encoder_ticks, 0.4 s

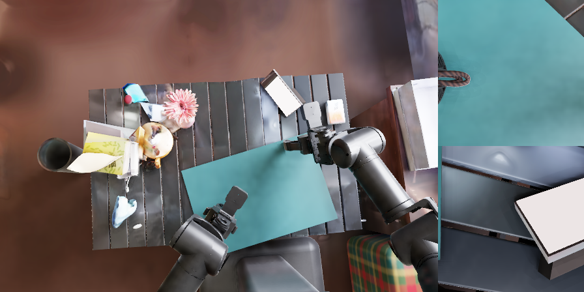R joints -27 -16 36 -64 -50 58 -17, 441 -147 3, 24 13 -96, 20 -98 -8, 80. L joints 11 26 -32 -122 14 80 3, 231 121 54, 21 -16 -96, -63 -78 -1, 14. Camera 274 139 1257, 13 -2 -99, -9 -100 0
1739,1869,2459,1324,1482,2711,1854,80,2177,2338,1687,656,2207,2957,2084,14

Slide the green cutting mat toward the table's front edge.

1710,1895,2503,1359,1474,2700,1855,78,2285,2328,1849,634,2230,2924,2091,0
